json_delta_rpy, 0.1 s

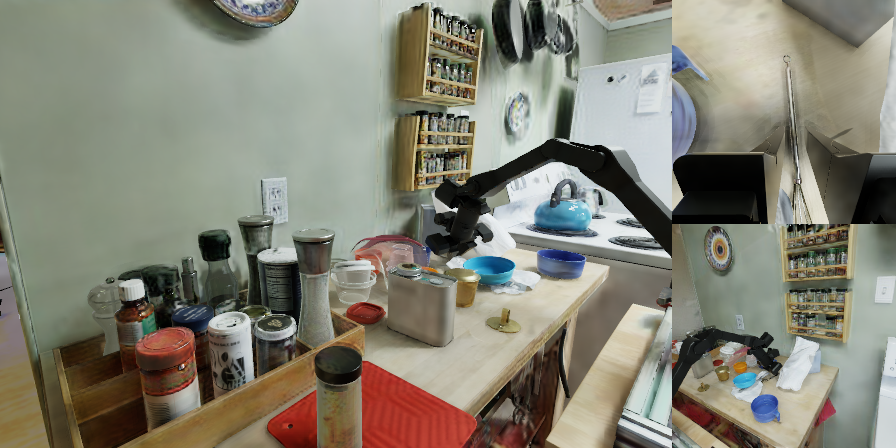R 534 -118 17, 38 -29 -88, -39 -91 14, 18. Camera 41 759 316, 74 -64 -21, -65 -76 -1

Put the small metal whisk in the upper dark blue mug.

{"arm": {"position": {"x": -0.2, "y": -0.4, "z": -1.0}, "grip": 0.22}}
